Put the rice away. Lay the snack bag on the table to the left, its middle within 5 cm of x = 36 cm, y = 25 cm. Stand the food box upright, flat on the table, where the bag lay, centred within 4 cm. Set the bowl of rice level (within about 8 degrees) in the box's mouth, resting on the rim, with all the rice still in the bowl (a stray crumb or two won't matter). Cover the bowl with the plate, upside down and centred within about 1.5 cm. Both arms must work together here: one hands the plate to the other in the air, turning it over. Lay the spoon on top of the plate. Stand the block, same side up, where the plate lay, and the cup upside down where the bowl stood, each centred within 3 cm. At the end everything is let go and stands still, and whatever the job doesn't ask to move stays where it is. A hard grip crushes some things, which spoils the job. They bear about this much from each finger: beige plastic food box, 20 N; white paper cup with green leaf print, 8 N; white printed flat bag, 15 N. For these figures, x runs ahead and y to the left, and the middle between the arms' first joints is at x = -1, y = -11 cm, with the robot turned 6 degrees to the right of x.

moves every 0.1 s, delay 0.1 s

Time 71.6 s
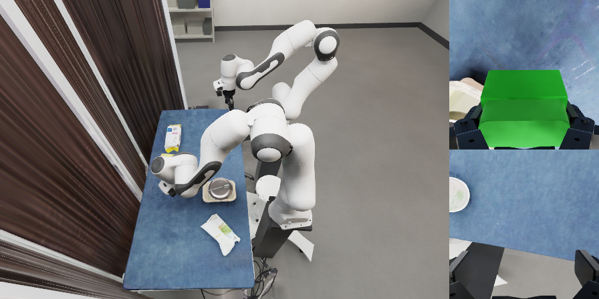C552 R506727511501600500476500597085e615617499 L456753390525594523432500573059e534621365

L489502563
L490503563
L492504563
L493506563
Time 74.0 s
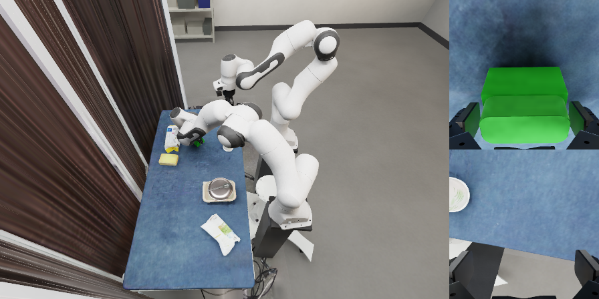C552 R506727511501600500476500597085e615617499 L455774486525594523432500573076e516655403

hold
hold
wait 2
L498491498
L495482496
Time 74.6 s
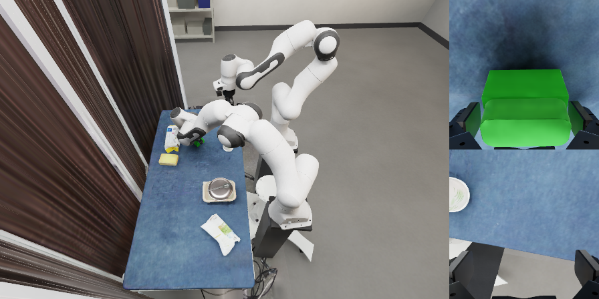C552 R506727511501600500476500597085e615617499 L455774486525594523432500573076e517653403

L492465492
L490455489
L494452492500500499509
L499454495500500499509
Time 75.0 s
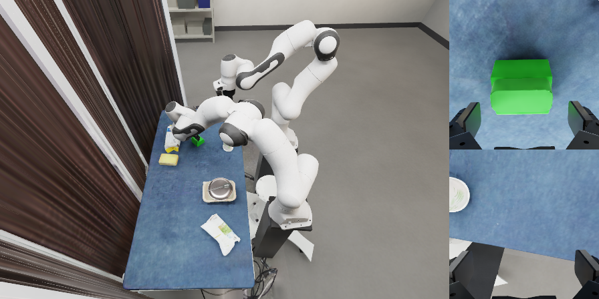C552 R506727511501600500476500597085e615617499 L451757482525594523432500573079e519647400

L503464500500500500506
L503470501
L503481501
L502487500
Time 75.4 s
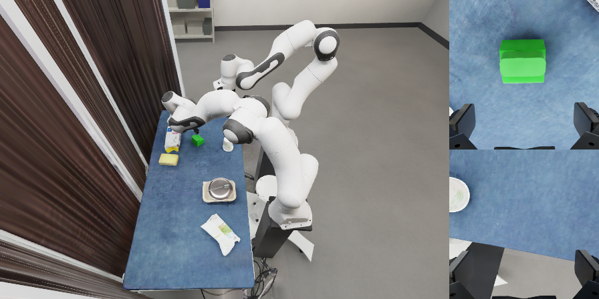C552 R506727511501600500476500597085e615617499 L452744483525594523432500573085e522642397

L501495499
hold
hold
hold
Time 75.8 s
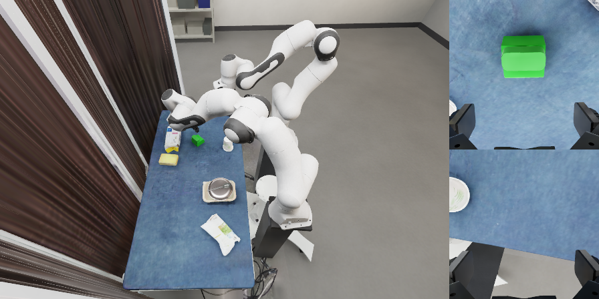C552 R506727511501600500476500597085e615617499 L452743483525594523432500573085e523641397

hold
hold
hold
hold
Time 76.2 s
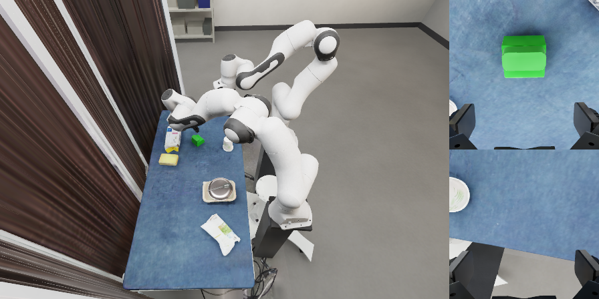C552 R506727511501600500476500597085e615617499 L452742483525594523432500573085e523641397

hold
hold
hold
hold
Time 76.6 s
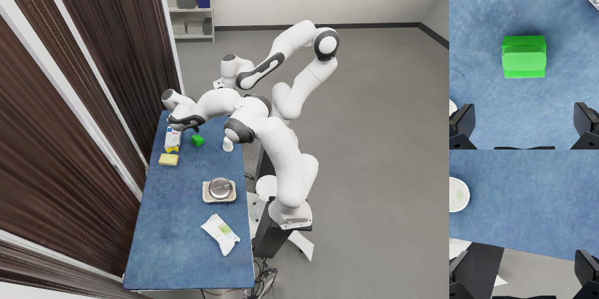C552 R506727511501600500476500597085e615617499 L452743483525594523432500573085e523640397

hold
hold
hold
hold
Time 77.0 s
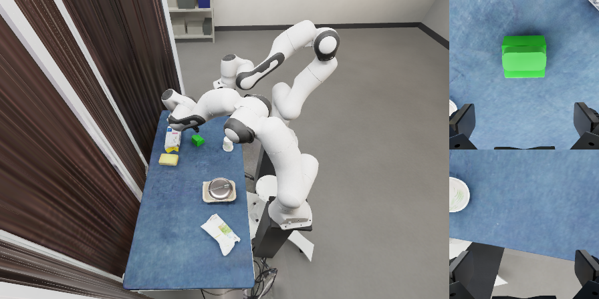C552 R506727511501600500476500597085e615617499 L452743483525594523432500573085e523640397

done
